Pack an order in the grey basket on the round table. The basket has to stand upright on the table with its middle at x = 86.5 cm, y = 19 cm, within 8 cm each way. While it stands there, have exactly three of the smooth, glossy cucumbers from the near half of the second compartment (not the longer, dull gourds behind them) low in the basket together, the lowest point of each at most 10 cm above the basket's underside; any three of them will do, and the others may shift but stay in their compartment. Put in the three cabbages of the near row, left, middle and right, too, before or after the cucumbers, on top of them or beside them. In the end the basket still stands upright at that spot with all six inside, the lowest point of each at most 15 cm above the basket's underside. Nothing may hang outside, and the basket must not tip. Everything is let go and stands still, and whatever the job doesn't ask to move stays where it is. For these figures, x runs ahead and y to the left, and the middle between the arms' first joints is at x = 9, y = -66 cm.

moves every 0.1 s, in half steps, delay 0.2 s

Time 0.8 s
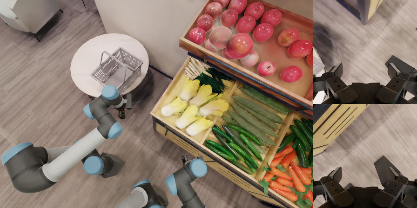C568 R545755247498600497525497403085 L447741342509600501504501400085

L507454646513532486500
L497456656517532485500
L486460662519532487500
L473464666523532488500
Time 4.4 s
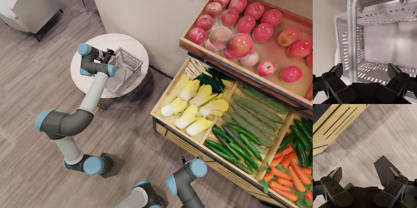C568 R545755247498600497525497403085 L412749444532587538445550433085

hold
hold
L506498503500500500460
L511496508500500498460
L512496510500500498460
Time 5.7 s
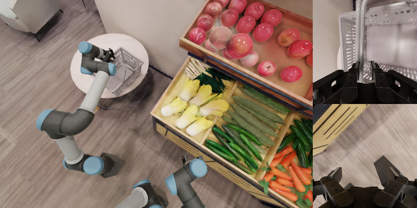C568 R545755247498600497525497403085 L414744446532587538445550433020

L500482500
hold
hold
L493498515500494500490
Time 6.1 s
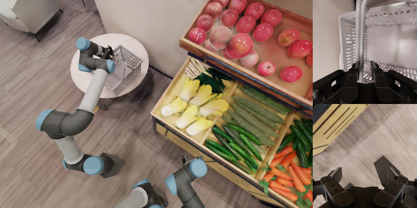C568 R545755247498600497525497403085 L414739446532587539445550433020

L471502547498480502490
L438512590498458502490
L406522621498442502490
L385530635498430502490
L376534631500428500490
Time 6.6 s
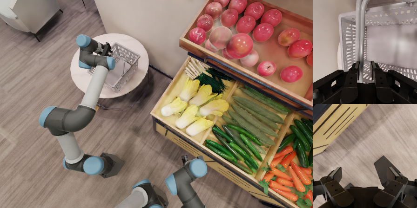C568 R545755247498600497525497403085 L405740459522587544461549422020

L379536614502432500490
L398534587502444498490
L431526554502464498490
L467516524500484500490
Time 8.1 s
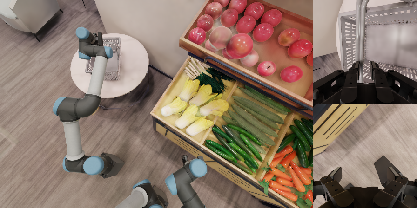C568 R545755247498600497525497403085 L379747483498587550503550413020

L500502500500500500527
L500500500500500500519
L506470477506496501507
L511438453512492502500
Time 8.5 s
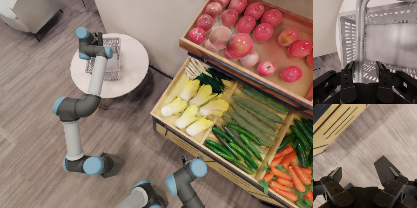C568 R545755247498600497525497403085 L379747483498587550503550413047

L516410438518490503500
L516404438520490504500
L518404436520490504500
L516402434520490504500
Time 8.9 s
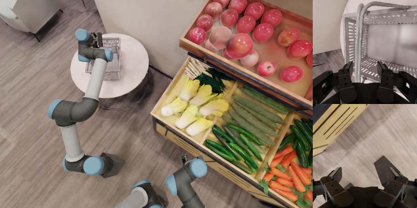C568 R545755247498600497525497403085 L382736474494582556506557418047

L516402434518490503500
L516402434518490503500
L516404434518490503500
L517406432520490504500
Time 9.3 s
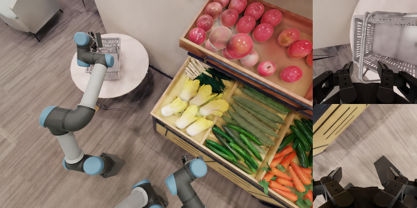C568 R545755247498600497525497403085 L385720463488576564509565425047

L510436455514494503500
L506466479508496501500
L500490498
L500492498
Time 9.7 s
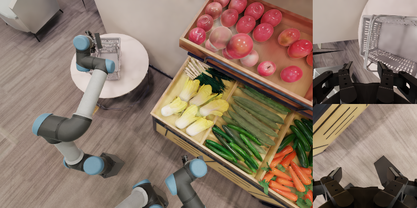C568 R545755247498600497525497403085 L387709454483570569511571431047

L500492498
L500492498
L500494498
L500496498
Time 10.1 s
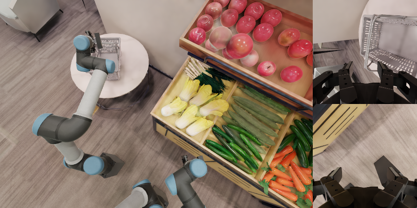C568 R545755247498600497525497403085 L387709454483570570511572431047

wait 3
R504498501
R513496505504496503500
R527490507507494507500
R544484512510490510500
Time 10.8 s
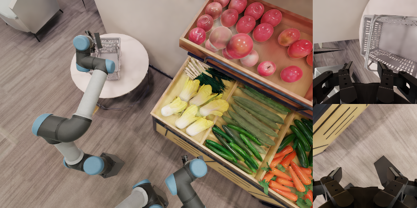C568 R546755247497600497526498403085 L387708454483569570512572431047

R563476514514488511500
R579472515518484512500
R593468511524482513500
R607466506528480511500
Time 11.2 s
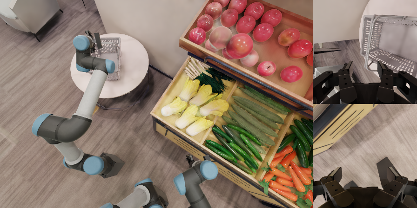C568 R555751250490599505533508406085 L387708454483569570512572431047

R620464498533480508500
R632462488534480502500
R643460478537480499500
R649458465540482493500
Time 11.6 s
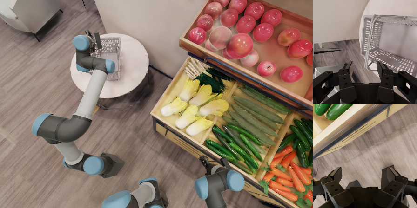C568 R576745250482596522543528414085 L387708454483569570512572431047

R654460451541484489500
R652462439539486485500
R648464428536488480500
R639466418533490478500
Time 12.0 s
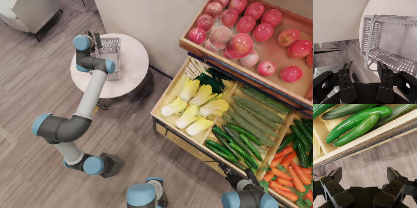C568 R603738242484588544554545429085 L387708454483569570512572431047

R628468414529492475500
R612472413527494477500
R597476418522496478500
R578482429518498481500
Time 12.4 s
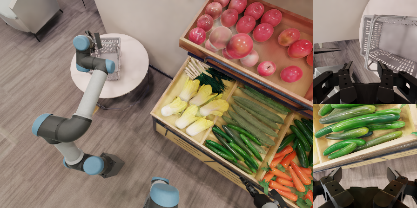C568 R627732227493580560565549442085 L387708454483569570512572431047

R559486446511498484500
R535492464506500489500
R517496483
R505498493
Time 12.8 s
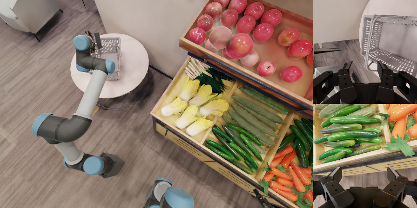C568 R638730216501574567571547447085 L387708454483569570512572431047

hold
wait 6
L518500501498502498500
L569502501497510495500
L647506497494518491500
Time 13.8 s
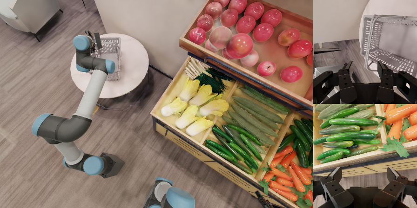C568 R639730215501574567571547447085 L387708454483570570512572431047

L728512488490528486500
L795514466487534481500
L705510471490524486500
L732512446486526487500
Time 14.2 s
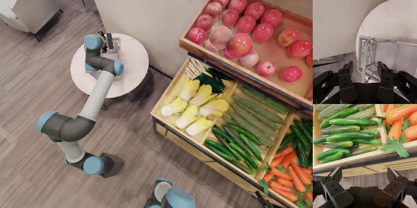C568 R639730215501574567571547447085 L423709451500574568506567426047

L790514408483534485500
L756514416484530487500
L758514384482532486500
L794514331476536487500
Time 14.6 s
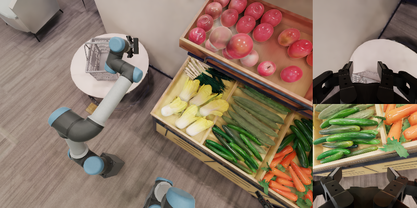C568 R639730215501574567571547447085 L471711437519579559497560420047

L758512349479532490500
L741512319477532494500
L754514265472536495500
L718510293477532494500
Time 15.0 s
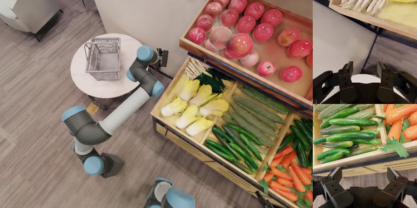C568 R639730215501574567571547447085 L512713412533583544486551415047

L686510278476530498500
L681508239474534499500
L657506269478528500500
L621506277479526502500
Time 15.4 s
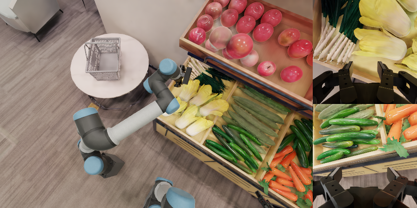C568 R639730215501574567571547447085 L555714365543588520467536413047

L606506259478526506500
L590506291483524505500
L560504320485518505500
L546504330487518506500
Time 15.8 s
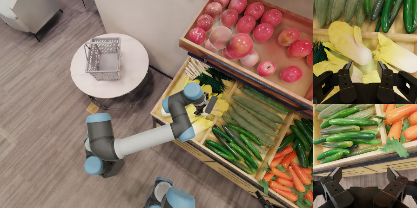C568 R639730215501574567571547447085 L575714322543590502452524416047

L549502304484520507500
L526504381491512504500
L512504449495504503500
L504504489
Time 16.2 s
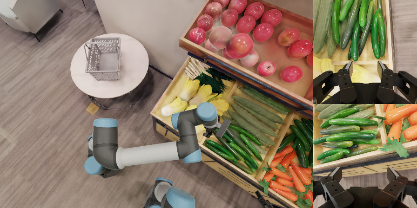C568 R639730215501574567571547447085 L582714294540591491443517419047

hold
L502502498
L502504498
L502504498
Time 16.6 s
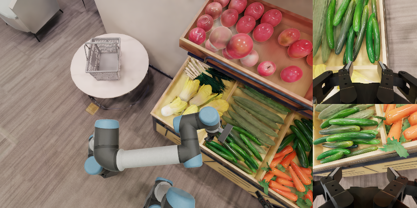C568 R639730215501574567571547447085 L582714293539592491443516420047

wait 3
L521508498
L570532487500502500500
L629568471
L667604456500506500500
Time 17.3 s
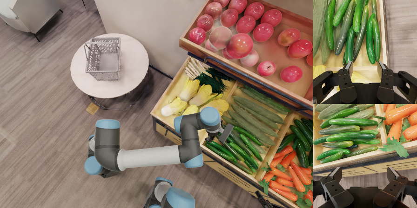C568 R639730215501574567571547447085 L586716292539592490443516420047

L668624448
L640622449500506500500
L591590462
L540546483
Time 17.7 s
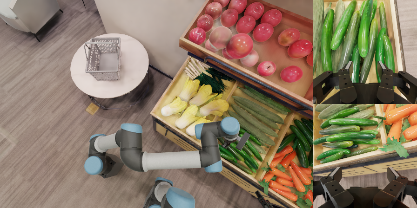C568 R639730215501574567571547447085 L616736283539591489440516421047

L511512496
hold
hold
hold
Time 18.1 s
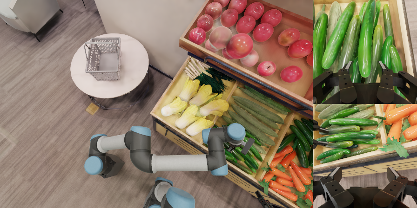C568 R639730215501574567571547447085 L621742281539591488440516422047

hold
L504512499
L513534496500496500500
L517542495500494500500
L511530496
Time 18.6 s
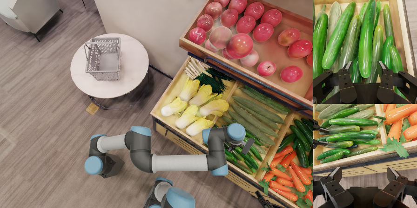C568 R639730215501574567571547447085 L622744281539591489440516422047

L504512499
L500504500
hold
hold
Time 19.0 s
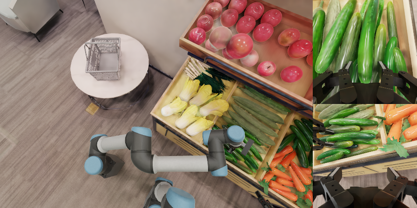C568 R639730215501574567571547447085 L623747280539591489442516420047

L500500500500500500460
L500500500500500500460
L500500500500500500460
L500500500500500500469
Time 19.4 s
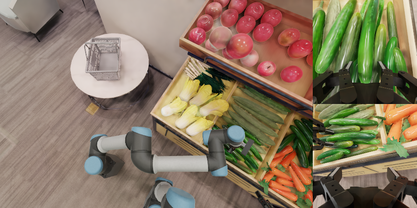C568 R639730215501574567571547447085 L623747280539591489442516420031

L500488500500500500476
L500476500500500500476
L485434503500502498476
L472400507501502494490
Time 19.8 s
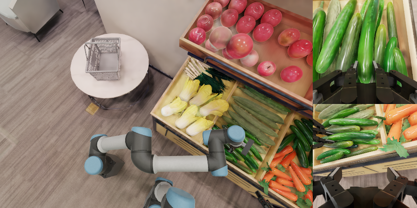C568 R639730215501574567571547447085 L623745280539591490442516420024

L457376512502504488490
L450372515503504484490
L442372518501506482490
L437372519502508480490
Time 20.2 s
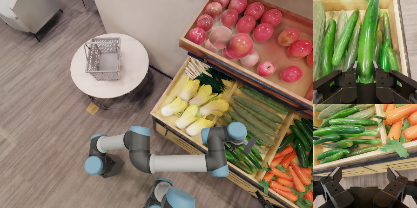C568 R639730215501574567571547447085 L617727282544589490441520422024

L433376520502508478490
L431378520504510476490
L427380519503510474490
L425382521503510472490
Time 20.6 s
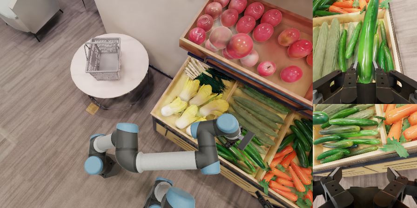C568 R639730215501574567571547447085 L605705285554583489440529425024

L423382522504510470490
L423384522504510468490
L448424515502508480490
L477464506502504490490
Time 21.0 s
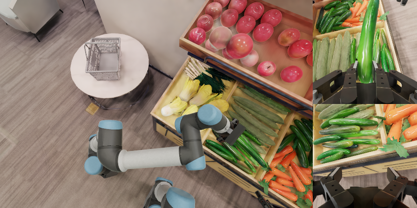C568 R639730215501574567571547447085 L592685289567573487442541430024

L498494502
L498496502
L498496502
L498494502
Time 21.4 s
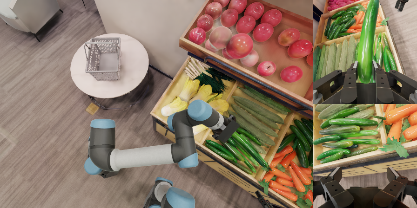C568 R639730215501574567571547447085 L590681290570570486442544431024

L498496500
L498496500
hold
hold
hold
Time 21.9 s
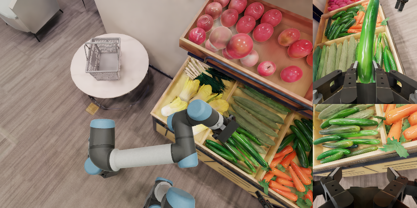C568 R639730215501574567571547447085 L589681290570570486442544431024

L495502517498496502490
L476508561495484505490
L448516627490466510490
L409526691485446515490
L370536740478430518490
L325546770474418520490
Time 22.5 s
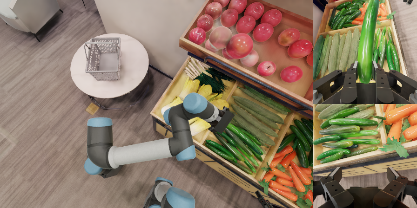C568 R639730215501574567571547447085 L581683309568573495454537420024

L375532678483444513490
L343534684481438513490
L288542707479422514490
L312536680482430511490
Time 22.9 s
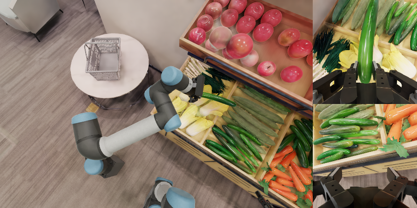C568 R639730215501574567571547447085 L556689346560580511487523404024

L291538658482428511490
L238546660476414510490
L269540638480426508490
L260536608482426507490
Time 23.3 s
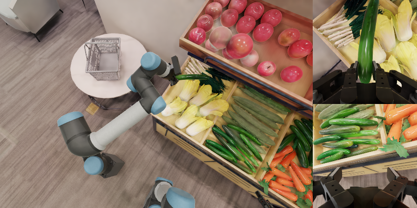C568 R639730215501574567571547447085 L512697383543586526537510408024

L222542592480416508490
L255538578482426507490
L266536546485430505490
L249538526485424503490
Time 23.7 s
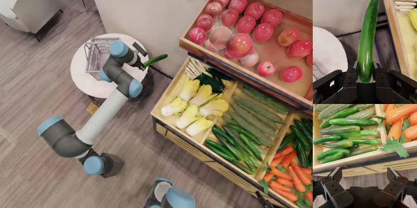C568 R639730215501574567571547447085 L464704401523592533578503437024

L280532522487434504490
L309528501489442504490
L312530485489442504490
L273534474487430504490
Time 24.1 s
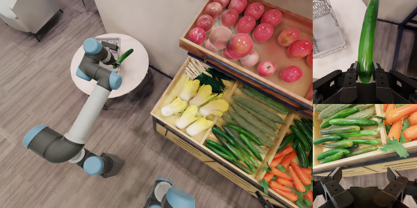C568 R639730215501574567571547447085 L430709404510594532595501469024

L335524471491448502490
L398516479494468501490
L455510490498486502490
L489506496
